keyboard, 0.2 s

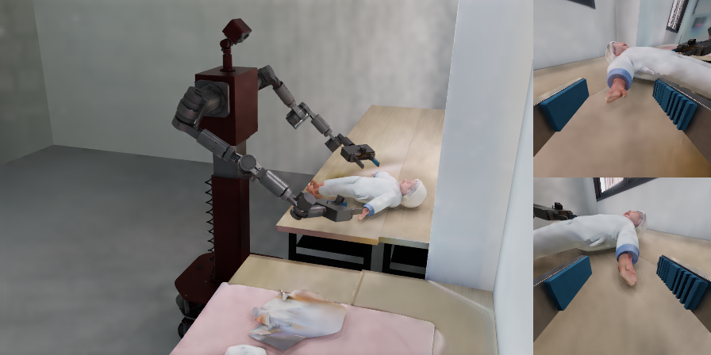R 339 823 1904, 77 19 61, 62 0 -78, 74. L 494 797 2365, 33 19 -92, -94 0 -34, 74. Base. Camera 888, 0 34 94, 100 0 0

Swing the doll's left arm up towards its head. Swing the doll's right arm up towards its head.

R> f1 L> f4 s1
